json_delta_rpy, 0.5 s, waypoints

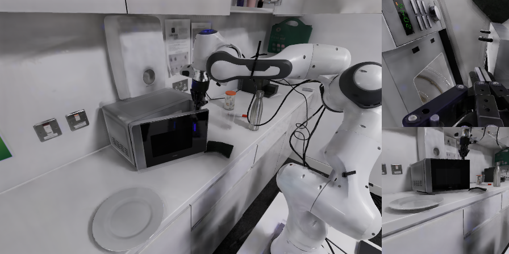R 556 -71 253, 21 -9 -97, -92 30 -23, 0. Camera 17 523 626, 60 -62 -51, -72 -70 0

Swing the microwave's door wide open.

{"arm": {"position": {"x": -77.0, "y": 47.9, "z": -4.4}, "rotation": {"roll": 0.7, "pitch": -1.0, "yaw": -1.5}}}
